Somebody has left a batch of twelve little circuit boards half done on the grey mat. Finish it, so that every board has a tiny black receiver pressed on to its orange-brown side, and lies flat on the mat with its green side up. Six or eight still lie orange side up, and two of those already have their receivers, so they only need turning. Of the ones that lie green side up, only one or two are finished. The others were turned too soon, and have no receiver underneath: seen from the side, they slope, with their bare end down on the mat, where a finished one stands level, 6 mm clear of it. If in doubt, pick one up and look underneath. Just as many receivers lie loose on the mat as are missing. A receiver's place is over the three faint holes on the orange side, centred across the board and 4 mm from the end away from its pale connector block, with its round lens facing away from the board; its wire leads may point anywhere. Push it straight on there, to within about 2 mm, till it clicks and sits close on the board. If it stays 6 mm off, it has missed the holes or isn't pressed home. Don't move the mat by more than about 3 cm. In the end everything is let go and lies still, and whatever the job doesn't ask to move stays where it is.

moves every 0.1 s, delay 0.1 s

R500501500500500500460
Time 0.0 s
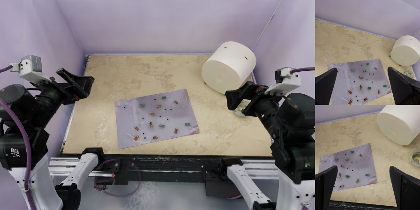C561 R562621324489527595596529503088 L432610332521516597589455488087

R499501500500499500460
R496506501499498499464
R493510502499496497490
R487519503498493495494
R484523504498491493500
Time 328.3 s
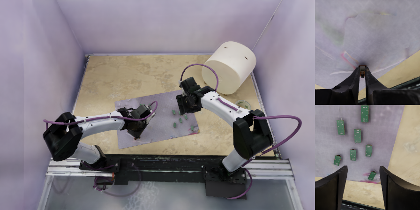C561 R529709352482592534596509526054 L465724324514597520580501441007

R492486498499502522500 L503476503497498492494
R489486498499502524500 L505472505496498489494
R487485498499502526500 L509470507495498483494
R485485497499501527500 L514470509494499479494
R484483498498501527500 L518472509492499475494
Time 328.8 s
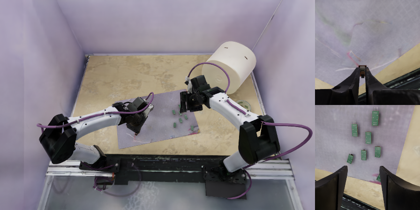C561 R528705352461585535592533523054 L467716329523595520584490446007

R484482499499501528500 L522473510491499473494
R483481499499501528500 L526472511492500470494
R484481498499501528500 L529471513493500468494
R483480498500501529500 L531470515493500466494
R483478499500500529500 L533469516494500465494
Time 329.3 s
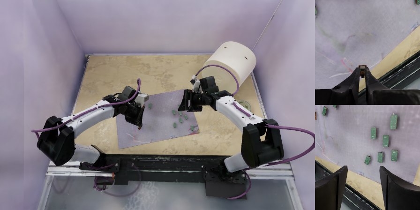C561 R524701352439571535579558518054 L471709335548587513581462455007

R483478499500500529500 L534469517494500465494
R483476500501500529500 L534470517493500465494
R483476500501500529500 L534469517493499464494
R484475500501500529500 L533468517492499464494
R485473501502500529500 L532466516493499463493
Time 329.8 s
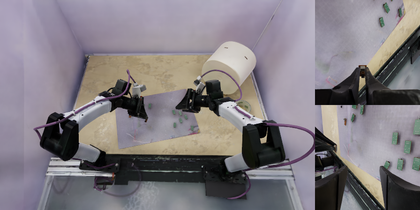C561 R519697352422551536559580514054 L480701344574566511565433464007

R486472502502500529500 L530468514492499464493
R486474501502500529500 L528470512491499464493
R487475501502500529500 L527470512491499465493
R487478501501500528500 L526469513492499465493
R488479501501500527500 L525466513494499465493
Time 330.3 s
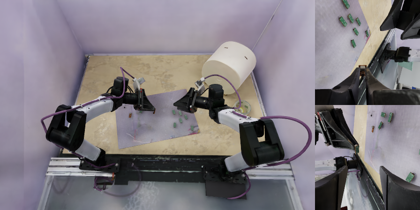C561 R514691353412524540532594512054 L490695352592538512540411477007

R488477501502500525500 L523465512496500467493
R488477499503500523500 L521464510497500469493
R489478498504500520500 L518465505499501473493
R489481496504500516500 L516468500500502477493
R490485497503500512500 L512473494501503483493
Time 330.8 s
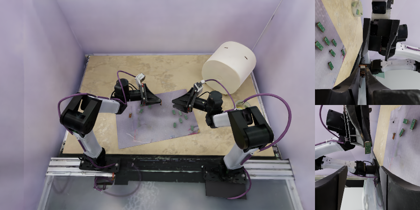C561 R511687354409502541508599512054 L497689360598509518512402487007

R490489498503501508500 L510479491502503487494
R490494500501501505500 L506483491502503491494
R490498501501502503500 L505488492502502494494
R490500503 L503493492501502496494
R490501504 L502495492501502497494
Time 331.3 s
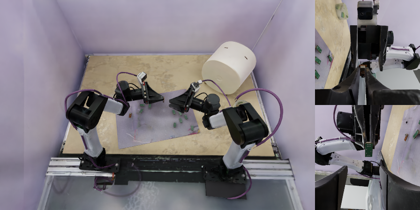C561 R506684353408496539502599514054 L500685360599500517502401487007

R493501505 L502496492501502498493
R494500506 L502498492
R493499507501503501500 L501499493
R494498507 L500500494
R493499506 L499501496
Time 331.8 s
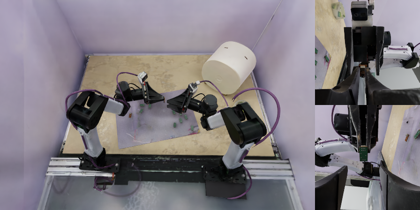C561 R504685352408496540502599513054 L500683359599498515500401486007

R493500507 L499501498
R494500507
R494500507
R496500506
R497500506
